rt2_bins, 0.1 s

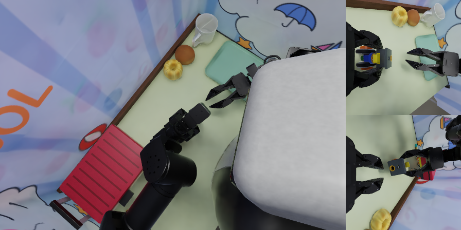R 201 -173 106, 45 74 -50, 86 -52 1, 25. L 224 -69 112, -7 -52 -85, -96 28 -9, 52. Camera 200 85 871, 12 -17 -98, -82 -58 0

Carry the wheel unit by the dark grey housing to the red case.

0 128 128 128 128 128 128 185 127 130 129 119 131 139 151
